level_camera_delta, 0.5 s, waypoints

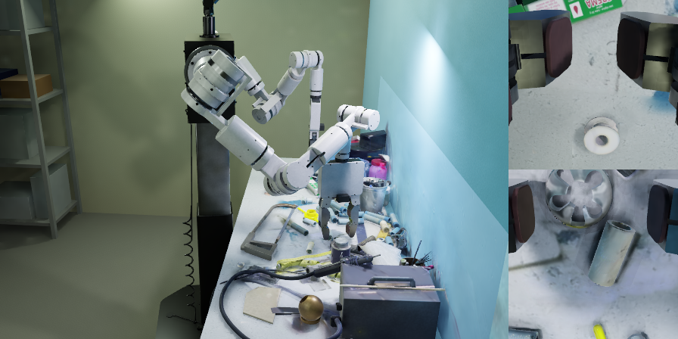R 302 850 1640, 0 100 -1, -99 0 -16, 84. L 257 728 2104, -1 100 0, -11 0 -99, 38. Base. Camera 884, 0 34 94, 100 0 0

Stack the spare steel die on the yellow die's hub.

R498520498500500499499 L500501500500501500499 B500500500
